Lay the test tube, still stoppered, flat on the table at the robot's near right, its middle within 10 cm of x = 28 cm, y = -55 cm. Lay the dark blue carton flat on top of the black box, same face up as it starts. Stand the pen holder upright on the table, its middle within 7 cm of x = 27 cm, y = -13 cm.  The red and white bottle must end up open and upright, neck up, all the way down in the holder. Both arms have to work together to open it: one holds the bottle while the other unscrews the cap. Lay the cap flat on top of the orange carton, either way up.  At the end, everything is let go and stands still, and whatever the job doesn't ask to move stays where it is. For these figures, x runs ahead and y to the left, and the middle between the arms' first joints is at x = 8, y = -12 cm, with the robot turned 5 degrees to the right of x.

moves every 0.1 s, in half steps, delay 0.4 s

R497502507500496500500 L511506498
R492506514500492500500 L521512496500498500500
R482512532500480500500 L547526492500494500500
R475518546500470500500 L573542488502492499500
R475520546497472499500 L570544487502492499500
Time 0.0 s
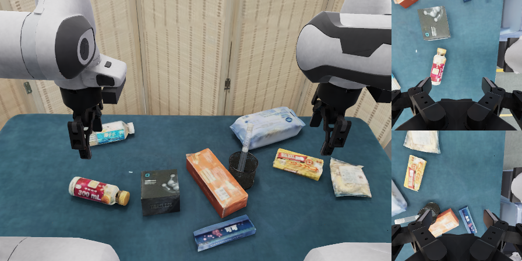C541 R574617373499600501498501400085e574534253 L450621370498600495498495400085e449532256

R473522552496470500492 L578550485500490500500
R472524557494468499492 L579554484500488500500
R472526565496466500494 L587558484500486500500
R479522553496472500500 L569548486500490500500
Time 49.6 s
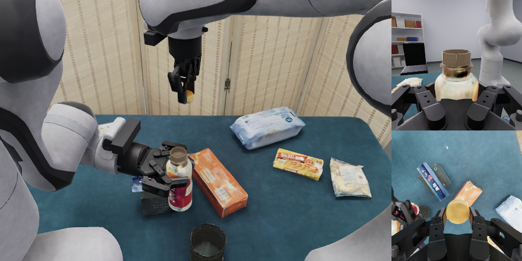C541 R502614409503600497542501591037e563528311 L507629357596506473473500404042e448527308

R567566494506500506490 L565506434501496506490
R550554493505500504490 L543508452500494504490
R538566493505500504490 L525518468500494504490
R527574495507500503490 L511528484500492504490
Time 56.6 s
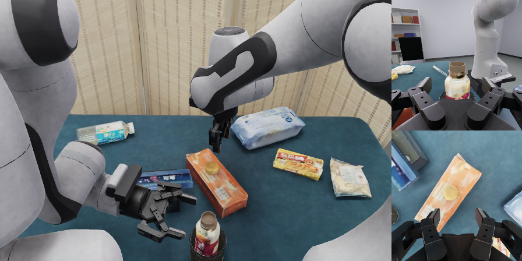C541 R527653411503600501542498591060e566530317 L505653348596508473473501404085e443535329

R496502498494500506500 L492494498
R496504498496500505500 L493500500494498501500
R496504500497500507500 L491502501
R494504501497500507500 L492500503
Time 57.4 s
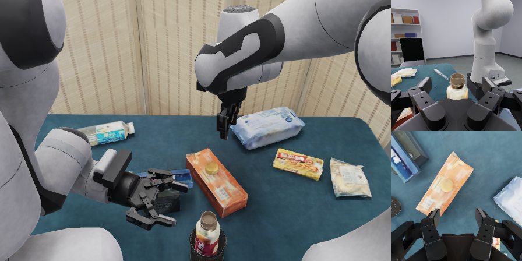C541 R530643412502600501542498591060e567528311 L500645348596509474473501404085e444530318

R494504501
R495502503
hold
hold
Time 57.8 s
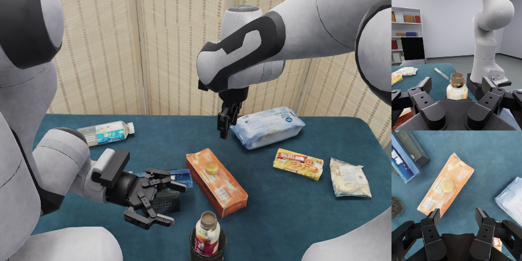C541 R530644412500600500543500591060e567528311 L500645349596509474474499403085e443530318

hold
hold
hold
hold
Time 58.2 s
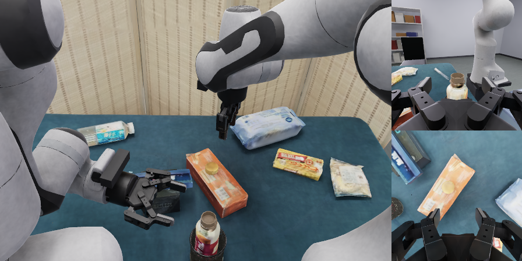C541 R529644412500600500542500591060e567528312 L500645349596509474474499403085e443530318

hold
hold
hold
hold
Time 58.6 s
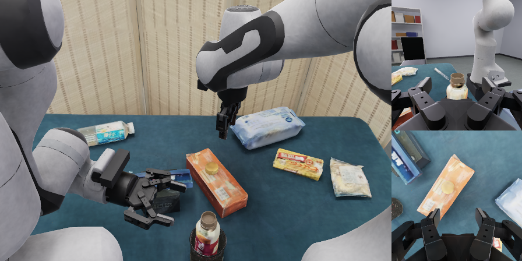C541 R529644412500600500542500591060e567528312 L500645349596509474474499403085e443530318

hold
hold
hold
hold
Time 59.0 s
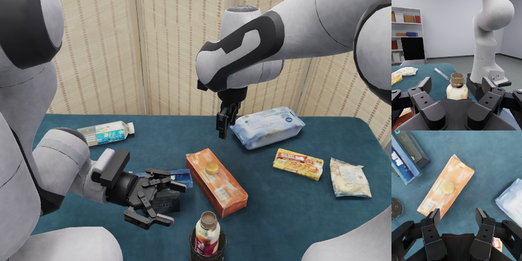C541 R529644412500600500542500591060e567528312 L500645349596509474474499403085e443530318

hold
hold
hold
hold
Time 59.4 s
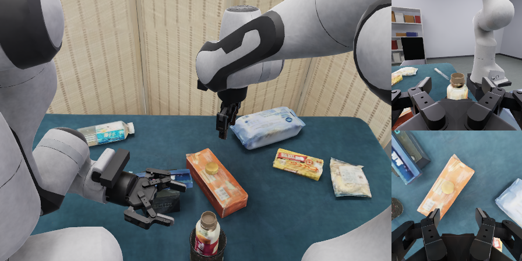C541 R529644412500600500542500591060e567528312 L500645349596509474474499403085e443530318

done
